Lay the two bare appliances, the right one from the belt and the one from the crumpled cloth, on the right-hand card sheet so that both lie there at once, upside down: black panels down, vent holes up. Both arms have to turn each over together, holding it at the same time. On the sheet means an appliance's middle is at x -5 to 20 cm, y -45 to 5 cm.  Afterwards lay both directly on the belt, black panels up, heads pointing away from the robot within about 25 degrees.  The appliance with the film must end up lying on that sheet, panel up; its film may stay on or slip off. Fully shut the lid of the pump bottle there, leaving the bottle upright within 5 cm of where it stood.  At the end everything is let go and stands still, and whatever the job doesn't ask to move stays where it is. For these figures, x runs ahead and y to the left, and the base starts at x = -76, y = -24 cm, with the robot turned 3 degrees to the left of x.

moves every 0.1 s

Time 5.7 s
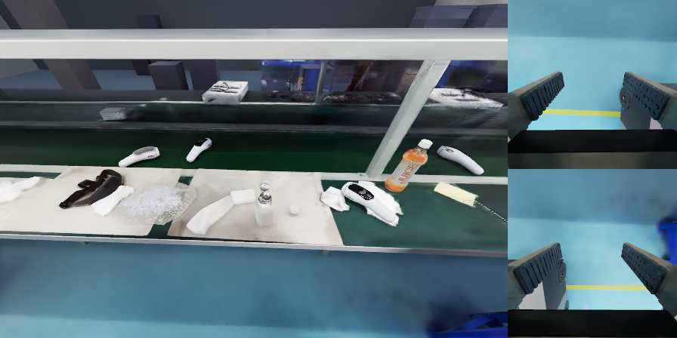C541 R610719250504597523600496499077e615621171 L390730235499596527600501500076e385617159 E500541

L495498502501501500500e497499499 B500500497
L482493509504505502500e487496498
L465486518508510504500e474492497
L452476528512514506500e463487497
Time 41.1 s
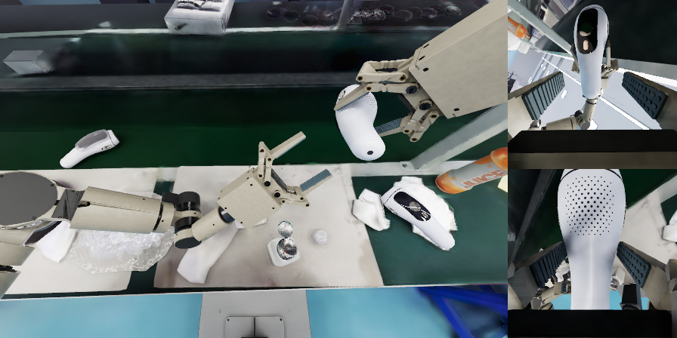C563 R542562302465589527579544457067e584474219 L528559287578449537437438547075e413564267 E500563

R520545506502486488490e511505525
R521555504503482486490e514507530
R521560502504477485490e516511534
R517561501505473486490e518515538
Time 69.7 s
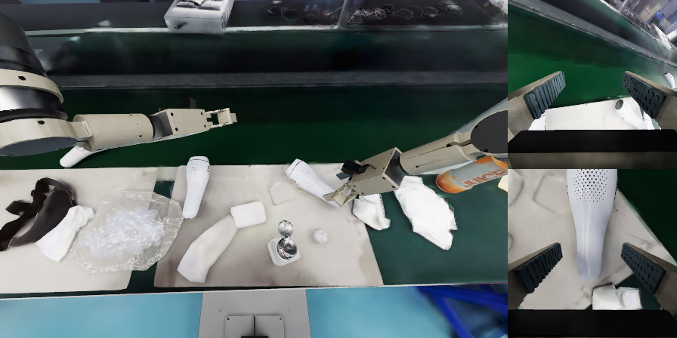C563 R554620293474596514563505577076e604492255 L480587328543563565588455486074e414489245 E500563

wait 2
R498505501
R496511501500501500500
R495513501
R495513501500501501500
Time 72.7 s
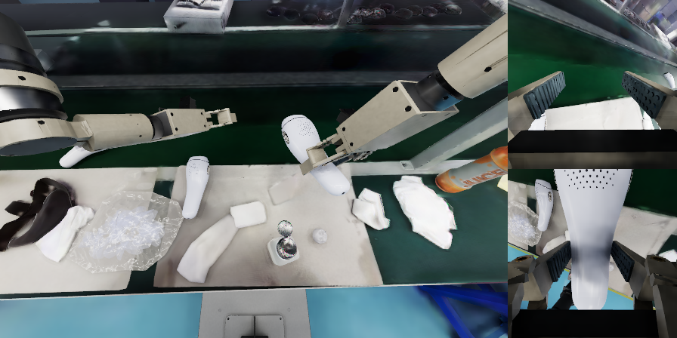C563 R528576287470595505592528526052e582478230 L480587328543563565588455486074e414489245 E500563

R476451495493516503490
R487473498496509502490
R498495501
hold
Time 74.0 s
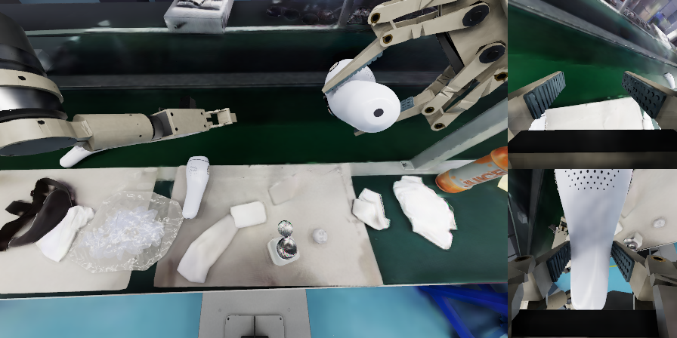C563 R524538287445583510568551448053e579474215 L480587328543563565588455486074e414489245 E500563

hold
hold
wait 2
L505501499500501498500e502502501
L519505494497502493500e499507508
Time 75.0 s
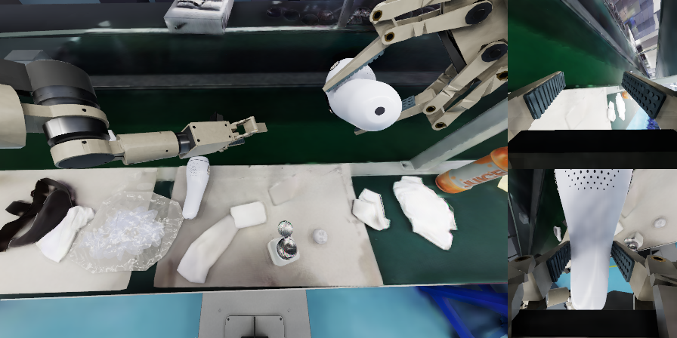C563 R524538287445583510568552448053e579474215 L504590318571550550562422490074e409502257 E500563

L548494474483504467500e483546531
L539487478482503465500e483552529
L527483483481501465500e482555524
L515480489481500466500e483555518
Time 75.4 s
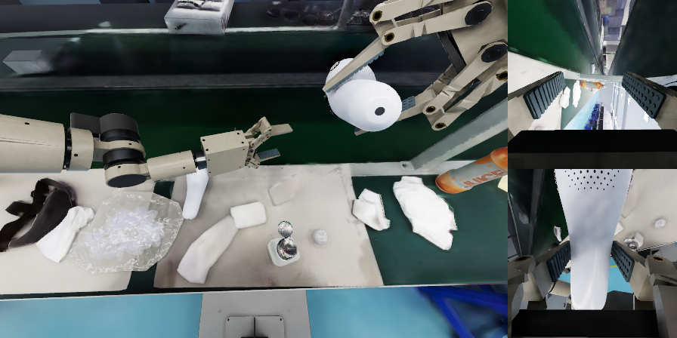C563 R524538287445583510568552448053e579474215 L520582309591515538511401513074e402524269 E500563

L504482495482499469500e484553513
L495485499485498474500e485548507
L490489501488498478500e488540503
L489493503491498484500e492530501
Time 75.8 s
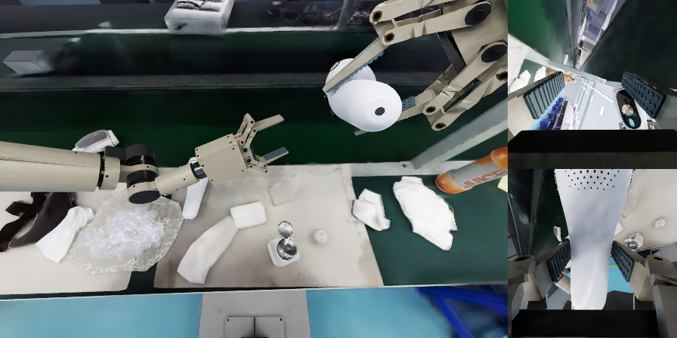C563 R524538287445583510568552448053e579474215 L518575309591487539473409532074e396543272 E500563

L493497502495499491500e495517500
L497500501498500497500e498506500
hold
hold
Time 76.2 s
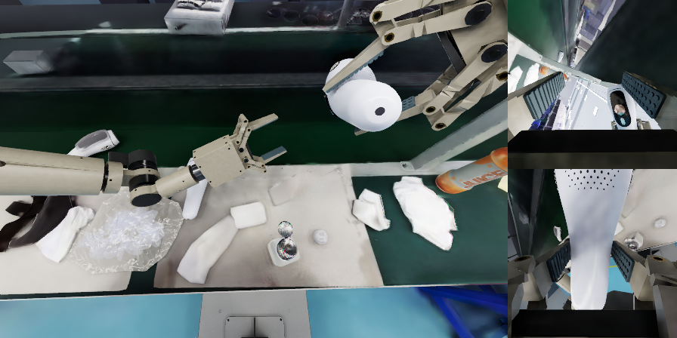C563 R524538287445583510568552448053e579474215 L516575309590484540468412535074e396548272 E500563

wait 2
L507491493499501494500e505508500
L521468475497505481500e518525497
L528446460493509468500e529541493
L518438458490510462500e534548487
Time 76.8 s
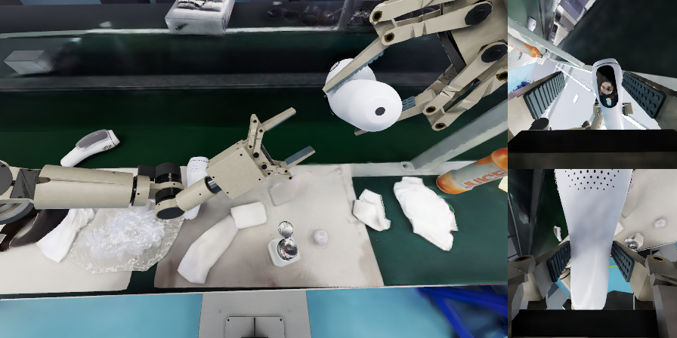C563 R524538287445583510568552448053e579474215 L525556297582454534443431545074e403559270 E500563

L503446468490508465500e531544484
L496467483493504477500e520528487
L498489494497501491500e508511495
hold
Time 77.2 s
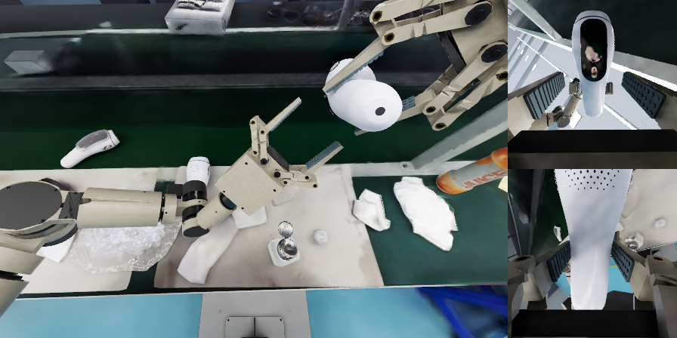C563 R524538287445583510568552448053e579474215 L524544290568435534429454553074e411570265 E500563

hold
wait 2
L504496502
L508492505
L508491505500500501500
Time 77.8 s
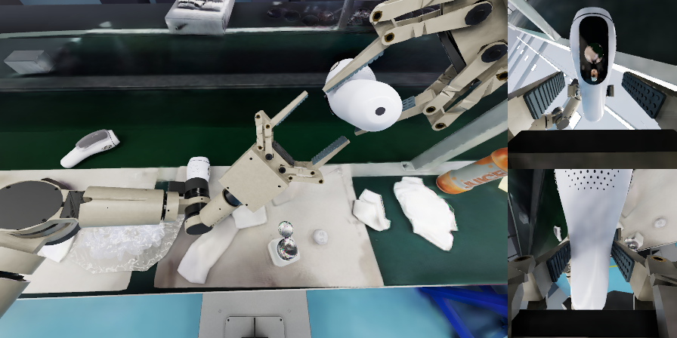C563 R524538287445583510568552448053e579474215 L526542292568435535429454553074e413569265 E500563

L507492504
L508492504
L509491504
L509491504
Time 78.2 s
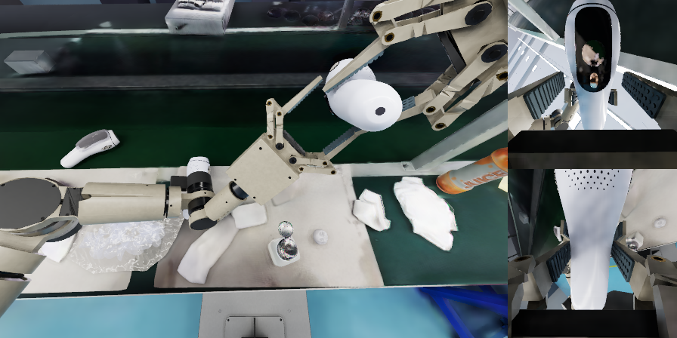C563 R524538287445583510568552448053e579474215 L530538294568436535429453553074e415566266 E500563

L508493503
L505495502
Re506498501 L504496502
Re506498501 L502498501500500500460
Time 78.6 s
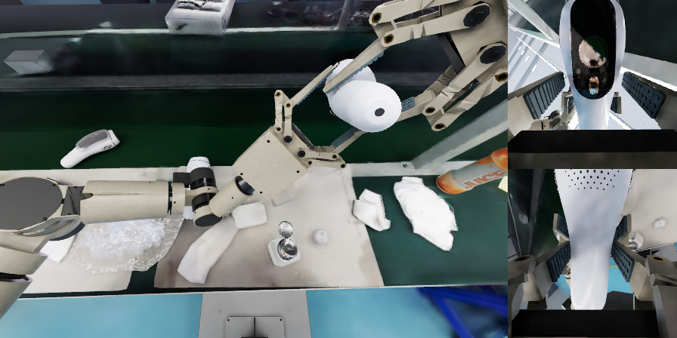C563 R524538287445583510568552448053e580474215 L532536295568436535429453553070e417565265 E500563

L500499500500500500460
L500499500500500500460
L500500500500500500460
L500500500500500500460
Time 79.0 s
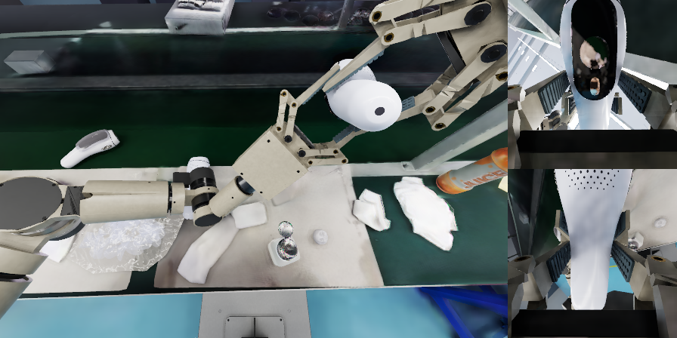C563 R524538287445583510568552448053e580474215 L532536295568436535429453553065e417564266 E500563

L500500500500500500460
R499500499501500504506 L499501499501500504490
R497501499501499508500 L498502499502500509490
R495501498502499513500 L495503499502499513490
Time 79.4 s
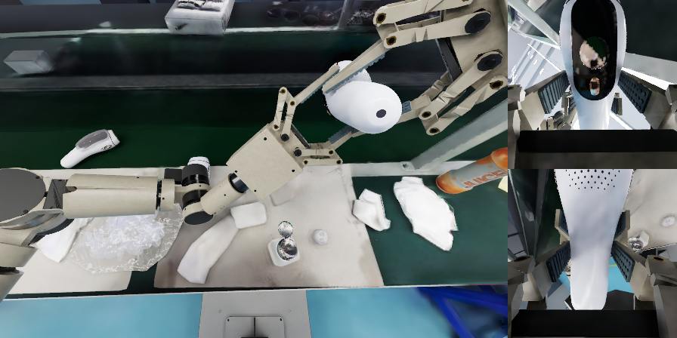C563 R523539286437577511563559450053e584472215 L532537295574443534434446552065e412560268 E500563

R494501498503499516500 L494505499503498516490
R494501497502499517500 L494504498503499517490
R494501498501499518500 L493504498502499517490
R495501498501499517500 L493504498502499517490
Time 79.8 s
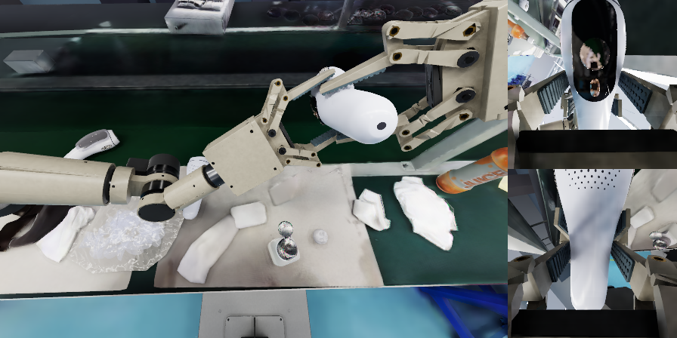C563 R521539285419557512546575453053e594471217 L529540294586463534450429550065e399548271 E500563

R495501498500499517500 L493504498502499517490
R495501498500499517500 L493504498502499517490
R495501498500499517500 L493504498502499517490
R495501498499499518500 L493504497501498517490
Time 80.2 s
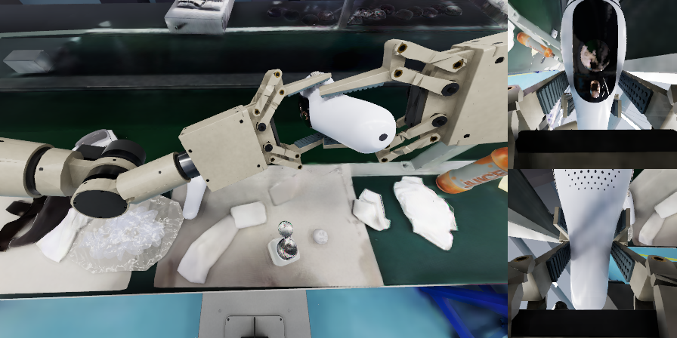C563 R518540285406534510526585454053e604473228 L526543294592487536470418549066e391532270 E500563

R495501498498499518500 L493504497500498517490
R495502498498499517500 L493504497500499517490
R495502498498499517500 L493503497500500518490
R495502499498499517500 L493503497500500518490
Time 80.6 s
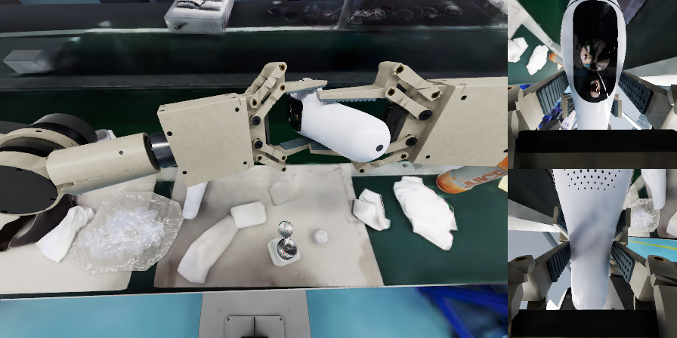C563 R516540283401507508503588453053e610483244 L522545293592514537492414550066e389511263 E500563

R496502499498499517500 L492503498500499517490
R496502498497499517500 L492503498499499517490
R496502499496499517500 L492503497498499517490
R496502499496499516500 L493503497498499516490
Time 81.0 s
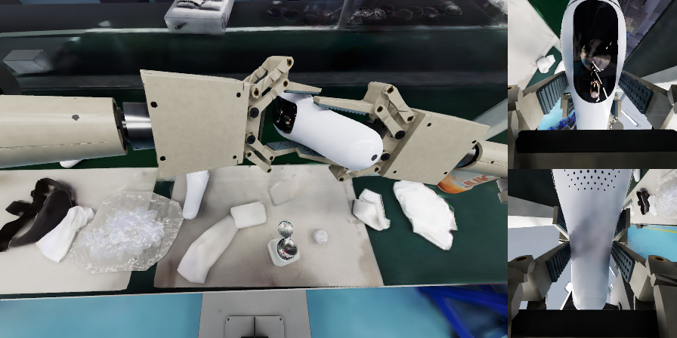C563 R514541283402481506480584449053e611498259 L519548292584539538514417554066e392494252 E500563

R496502499496499515500 L494502498498499515490
R498502500497499510500 L496501499499499510490
R498502500497499508500 L496501498499500508490
R497501499497499510500 L495502498498500510490
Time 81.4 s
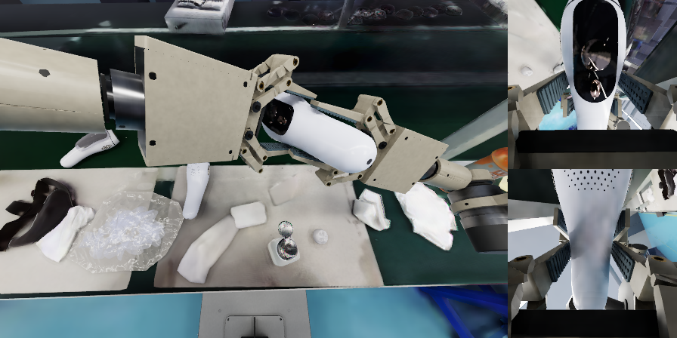C563 R513541282407464506467577445053e610511267 L516549291575554537527423557066e396487245 E500563

R498501499497499510500 L496502498498499510490
R499501500498500506500 L497501499499500506490
R498501500498500505500 L497500499499500506490
R498500499497499507500 L497501499498500508490
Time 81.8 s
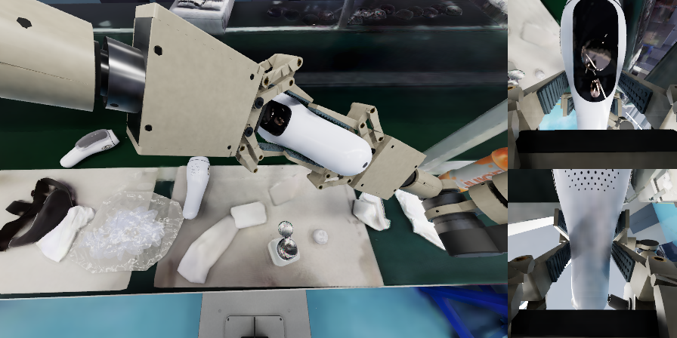C563 R512542282411455507459570442053e608520271 L514550290568564535536429560065e400484241 E500563

R498501499498499507500 L497501499499500507490
R498501499498500507500 L497501499499500506490
R499500499498500506500 L498501499499500505490
R499500500498499505500 L498500499499499505490
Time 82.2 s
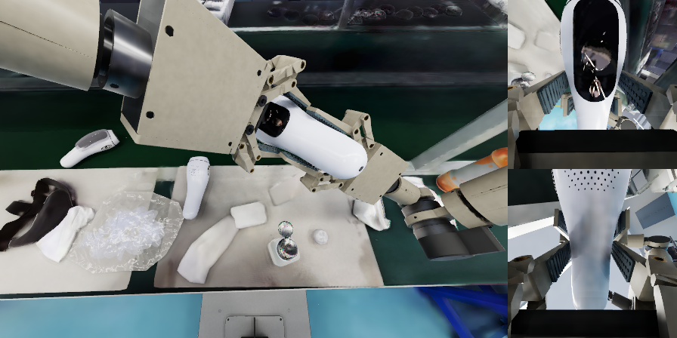C563 R512542282416446508453564440053e605528274 L513551290562571534542434562065e404483239 E500563

R499500500498499505500 L498500499498499505490
R499500500498500504500 L498500499498500504490
R499501500498500504500 L498501499499500504490
R499501499499499504500 L498501499499500504490
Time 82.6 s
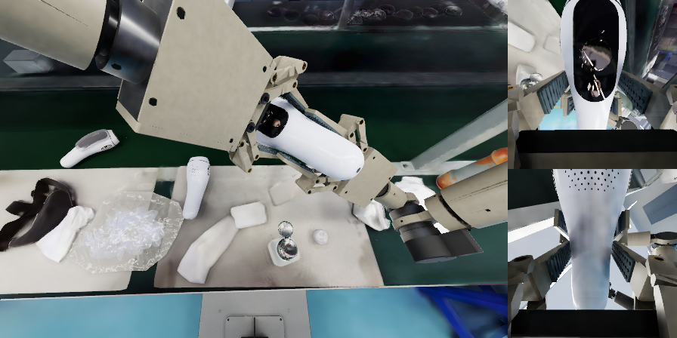C563 R511542282420441509449559437053e603533275 L512552289556576532546439564065e408483238 E500563

R499500499498499504500 L498500499499500504490
R499500500498500504500 L498500500499500505490
R499500500499500503500 L499500500499500504490
R499500500499500503500 L499500500499500503490
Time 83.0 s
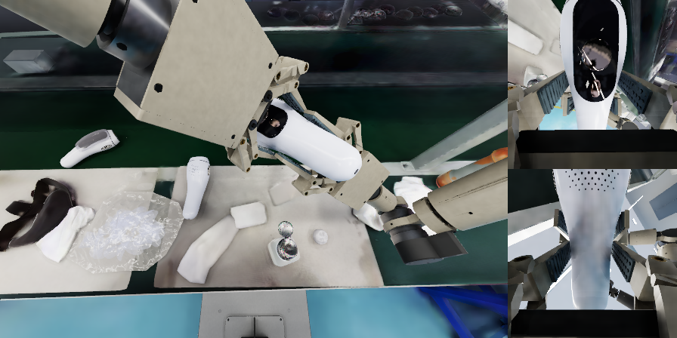C563 R511543282423437510446555436053e602537275 L511552289551580531549443566065e412483237 E500563

R499500500498500504500 L498500499499500504490
R499500499498499505500 L498500499499500504490
R499500499498499505500 L498500499499500504490
hold
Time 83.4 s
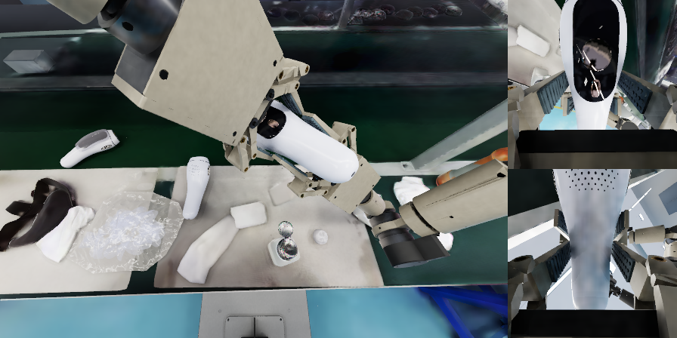C563 R511543281427432511443550434053e600542275 L510552289547584529552447567065e415484237 E500563

R499500500500500501523
R500499500500500500523
R500499500500500500516
hold
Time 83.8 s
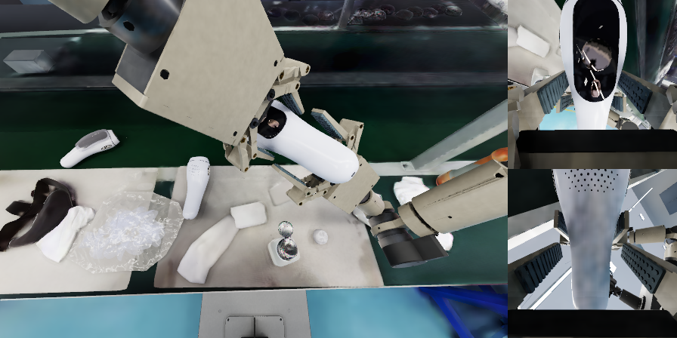C563 R510543282428432511443550434076e599542275 L510552289547584529552447567065e415484237 E500563

hold
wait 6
L488488502
L475477504
L473473505
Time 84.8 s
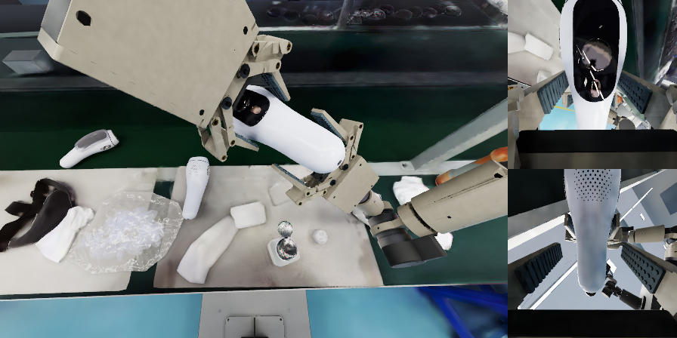C563 R510543282428432511443550434076e599542276 L503546290546584529552448567065e410482236 E500563

L474473505
L486485503
L497496501
hold
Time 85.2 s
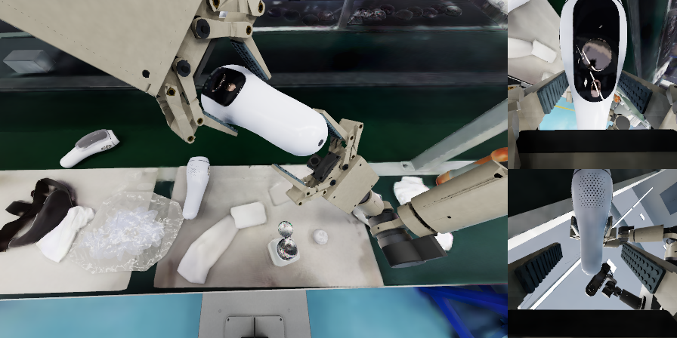C563 R510543282428432511443550434076e599542275 L498541290547584529552447567065e405481236 E500563

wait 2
L496502502e497500502
L485508506499500501490e487502505
L472516510e475504510
L461525512498501500490e462507513
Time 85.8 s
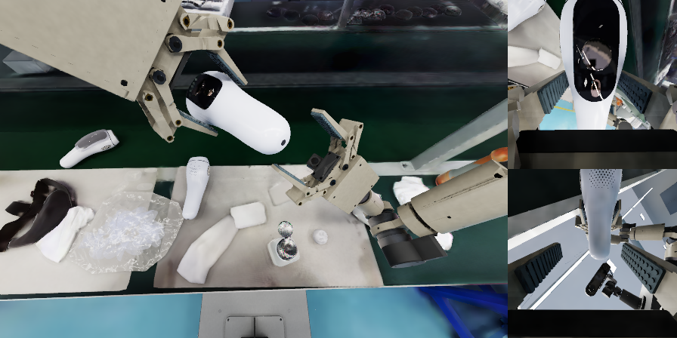C563 R510543282428432511443550434076e599542276 L489546294546584528553449567065e396483239 E500563

L454533509498502500490e454512515
L450540504498503500490e447518515
L451544496498505499490e443524513
L454546487499507498490e442529509
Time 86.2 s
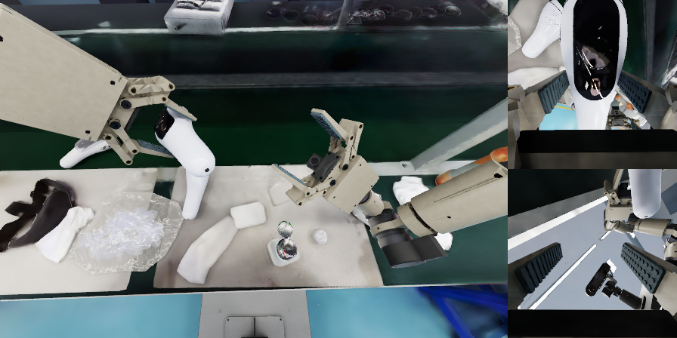C563 R510543282428432511443550434076e599542276 L467565294548585523558450564064e373491244 E500563

L460545478499508497490e443533504
L468540473500508496490e447536500
L476534469501509494490e452536495
L483527468501508493490e459534492
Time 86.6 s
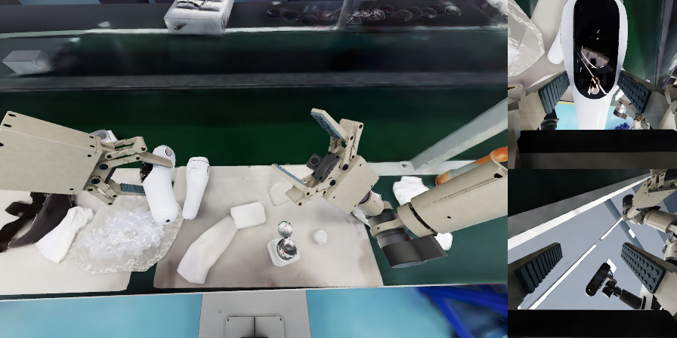C563 R510543282428432511443550434076e599542276 L454582282556581517562445556064e351506243 E500563

L489519471502506494490e468529491
L494512477502505495490e478521492
L497506486501503497490e488512495
L499502495e496505499
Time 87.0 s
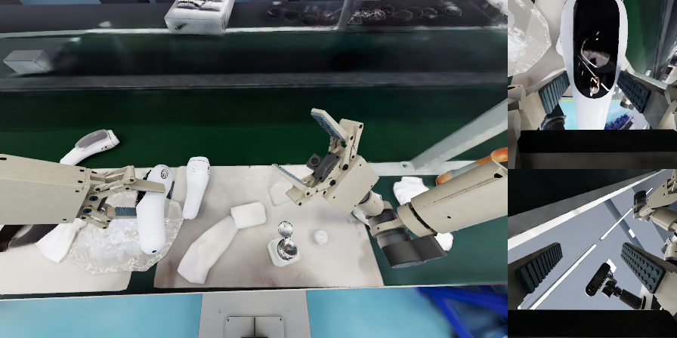C563 R510543282428432511443550434076e599542276 L451587274562577516562440550064e342514240 E500563

hold
hold
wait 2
L499501503e502499501
L498504512501500502490e504499505
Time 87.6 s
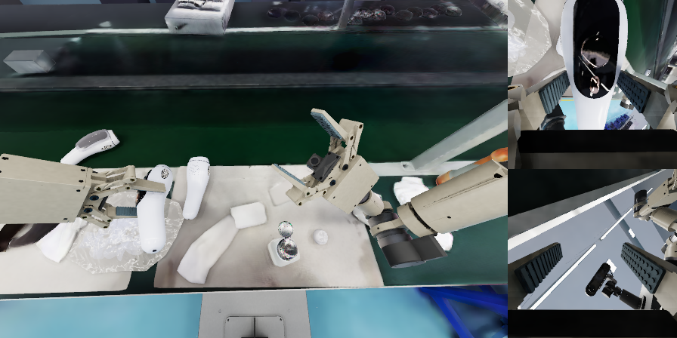C563 R510543282428432511443550434076e599542276 L451587275562577516562440550064e342515241 E500563

L495508523503500505490e509500510
L493513532504501506490e512500513
L491516539504502507490e515501516
L488520545505502510490e518503519
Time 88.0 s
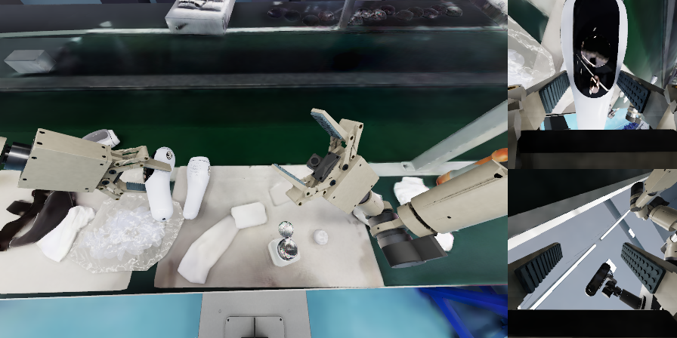C563 R510543282428432511443550434076e599542276 L447593291553582520569444545064e348515247 E500563

L486524550506502511490e522505521
L484526552505503512490e524507522
L482528552505504513490e526509522
L482528551506505513490e528511522
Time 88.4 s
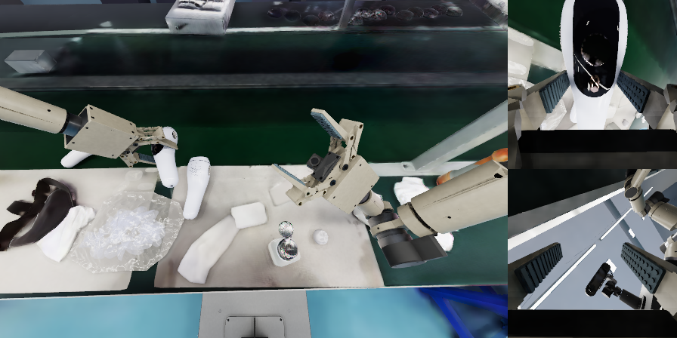C563 R510543282428432511443550434076e599542276 L439605315538589525581455536063e359519257 E500563

L482528549505506514490e529514521
L483527546505506514490e531516520
L484526541505506513490e530517517
L486523536504507513490e530518515
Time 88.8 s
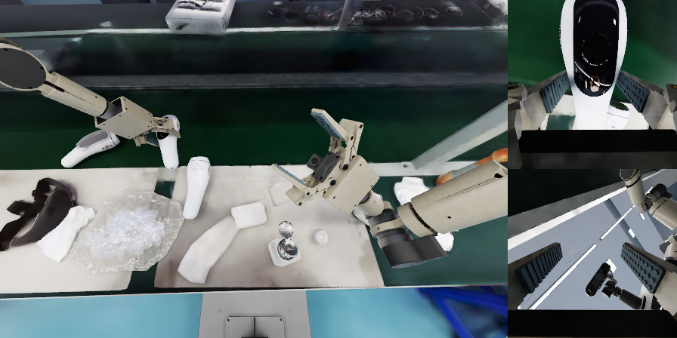C563 R510543282428432511443550434076e599542275 L431616335521593530592471525063e372526265 E500563

L489520532503507512490e529519513
L491518527503506511490e527519511
L493515521502506510490e524517508
L495512517501505508490e521515506
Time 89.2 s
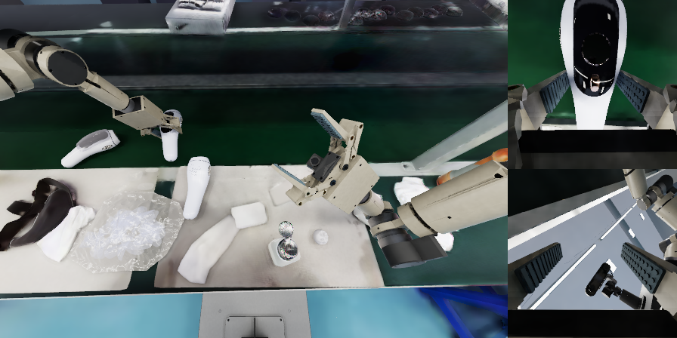C563 R510543282428432511443550434076e599542275 L427623346508594532598486515063e383533270 E500563

L497509513502504506490e516512504
L499506508501503504490e511508502
L500504504500502502490e507505501
L500502502e502502500
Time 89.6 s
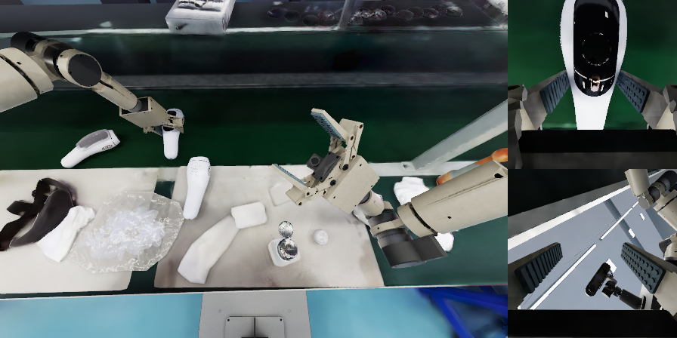C563 R510543282428432511443550434076e599542275 L426626350504594533599491511063e388537271 E500563

hold
hold
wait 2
L500506500
L500512500
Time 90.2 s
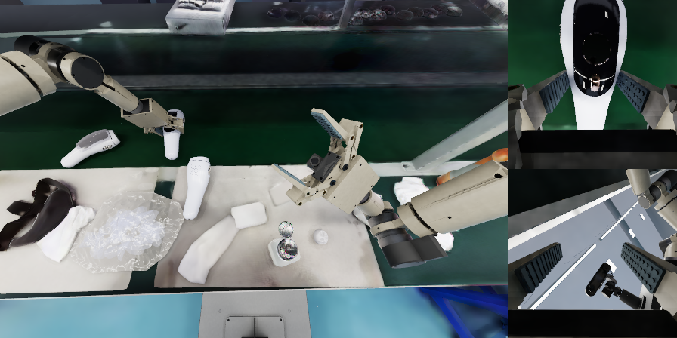C563 R510543282428432511443550434076e599542275 L426627350505594533599491511063e388538271 E500563

L500508499
L500505499
L500506500
L499504500500500501514
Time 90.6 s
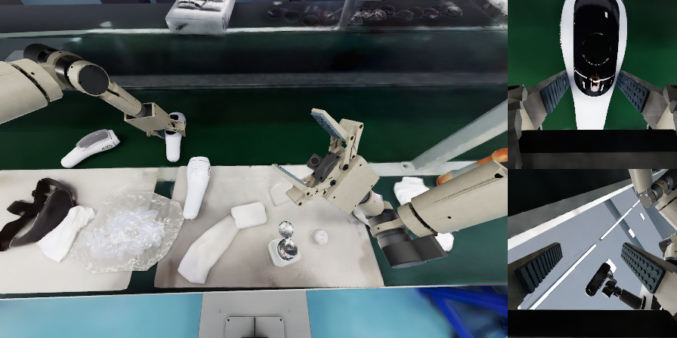C563 R510543282428432511443550434076e599542275 L426630349504594533599492511063e388539271 E500563

L500500500500500501513
L500499500500500500511
L500500501
hold
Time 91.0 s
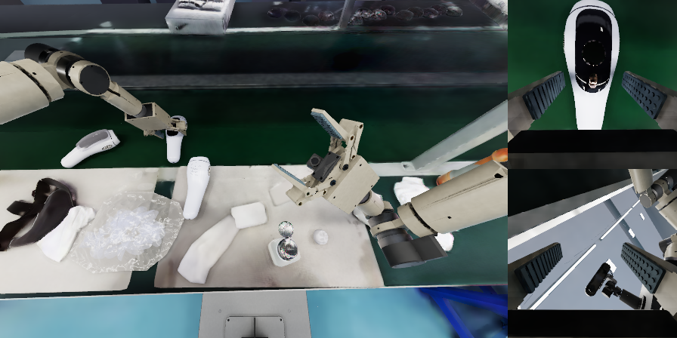C563 R510543282428432511443550434076e599542275 L426630350504594533599492511075e389539271 E500563

hold
hold
L500493498
L499487496
L499479494
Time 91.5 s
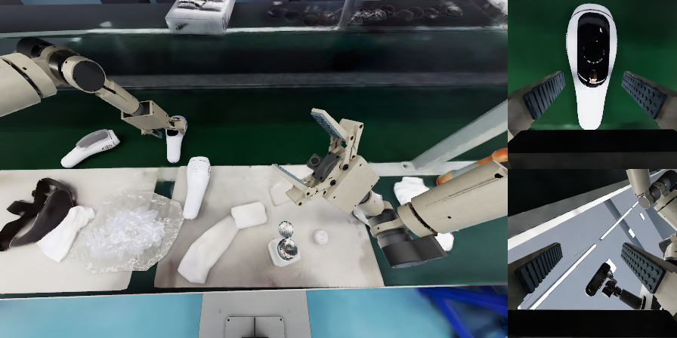C563 R510543282428432511443550434076e599542275 L426626348504595532599492511075e387536271 E500563

L499473491
L499473496
L500475500
L501487501
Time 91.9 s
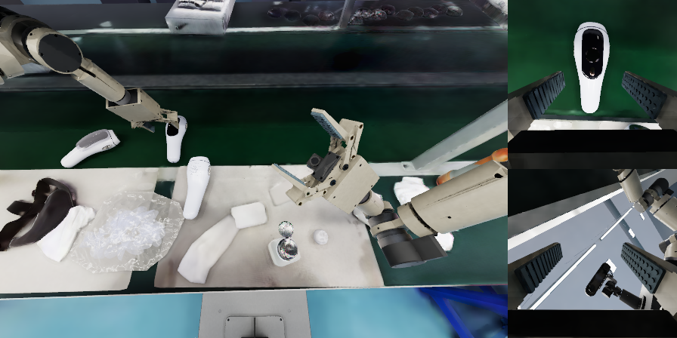C563 R510543282428432511443550434076e599542275 L425616346504594533599492511075e385529269 E500563

L500497501
hold
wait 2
L504504490497497495500e492501499
L515510462488490484500e474505496
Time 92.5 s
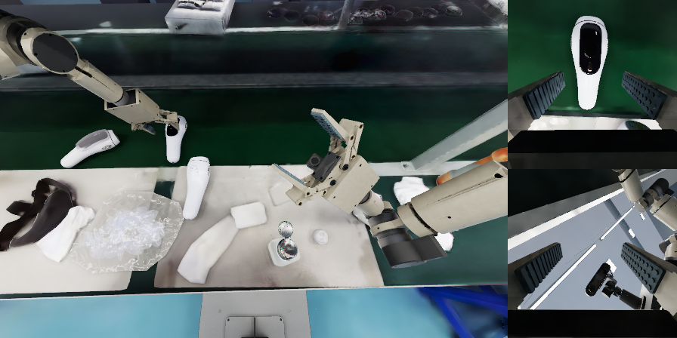C563 R510543282428432511443550434076e599542275 L428617341510596528598485516075e381530269 E500563

L525509434478483474500e457510492
L529497424474480471500e450513487
L525485432476483475500e455513485
L515485456484490484500e471509488
